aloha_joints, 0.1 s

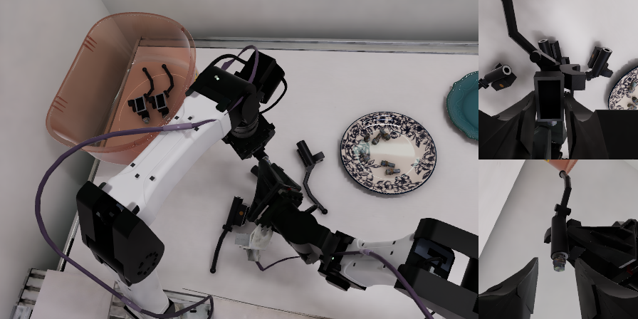R joints 64 111 43 58 24 -113, 299 85 163, 76 63 -16, -18 44 88, 39. L joints -34 109 103 -73 -16 -70, 345 114 184, 30 16 -94, 63 -77 7, 28. Camera 2 3 876, 40 18 -90, 7 -98 -16
[-0.591, 1.909, 1.805, -1.273, -0.277, -1.223, 0.32, 1.115, 1.946, 0.756, 1.019, 0.416, -1.967, 0.44]

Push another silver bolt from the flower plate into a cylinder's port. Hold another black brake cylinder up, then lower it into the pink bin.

[-0.591, 1.909, 1.805, -1.273, -0.276, -1.223, 0.00, 1.114, 1.950, 0.760, 1.027, 0.419, -1.969, 0.44]
